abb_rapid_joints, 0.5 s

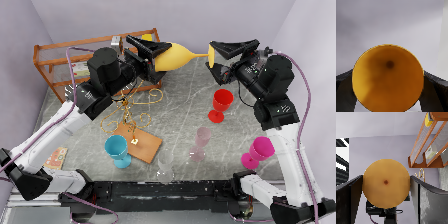R joints 13 58 76 -18 -18 90, 294 -151 470, 86 51 0, -1 0 -100, 75. L joints -42 75 84 -10 1 -91, 290 -11 466, 73 -69 -1, 3 1 100, 81. Camera -189 -3 949, 51 -2 -86, -1 -100 2
T_ROB_R: MoveAbsJ [12.8,58.5,75.6,-17.6,-18.0,90.2], vmax, fine, tool0;
T_ROB_R: g_MoveTo 75.2;
T_ROB_L: MoveAbsJ [-42.3,75.0,84.0,-9.9,0.8,-91.1], vmax, fine, tool0;
T_ROB_L: g_MoveTo 81.3;

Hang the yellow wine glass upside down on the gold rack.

T_ROB_R: MoveAbsJ [12.9,58.4,75.6,-17.7,-18.0,90.4], vmax, fine, tool0;
T_ROB_R: g_MoveTo 61.3;
T_ROB_L: MoveAbsJ [-41.8,74.6,83.8,-9.8,2.0,-90.7], vmax, fine, tool0;
T_ROB_L: g_MoveTo 90.0;
